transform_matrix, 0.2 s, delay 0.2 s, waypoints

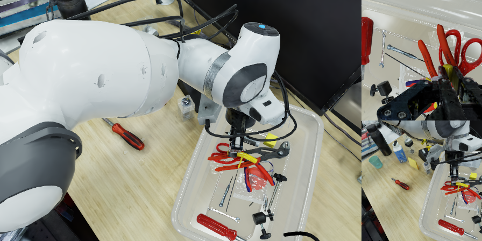R 614 -180 68, -29 -23 -93, 78 51 -37, 13. Camera 309 -282 813, 33 32 -89, 69 -72 0
matrix: -0.557 0.778 -0.291 0.614 0.830 0.510 -0.226 -0.180 -0.027 -0.367 -0.930 0.068; gripper: 0.013

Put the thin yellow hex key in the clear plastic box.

matrix: -0.547 0.770 -0.330 0.606 0.837 0.485 -0.255 -0.187 -0.036 -0.415 -0.909 0.061; gripper: 0.000
